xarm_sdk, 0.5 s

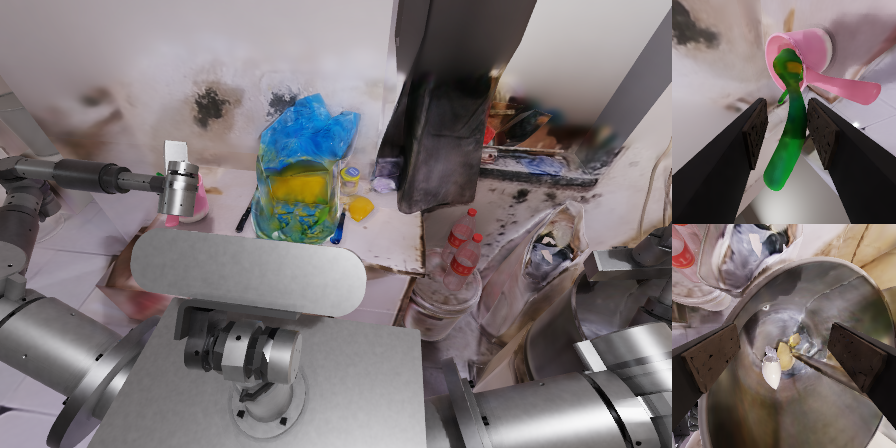R 378 -676 370, 32 -37 -87, -6 -93 37, 78. L 463 453 474, 54 61 -58, -67 -10 -73, 33. Camera -116 -74 982, 68 10 -72, 14 -99 0
right.set_servo_cartesian([378.0, -676.4, 369.8, 156.8, -18.7, 4.1])
right.set_gripper_position(850)
left.set_servo_cartesian([463.3, 452.7, 474.0, -128.3, 20.9, -57.1])
left.set_gripper_position(362)

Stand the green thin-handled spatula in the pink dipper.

left.set_servo_cartesian([460.0, 465.9, 486.8, -126.5, 23.2, -55.5])
left.set_gripper_position(171)
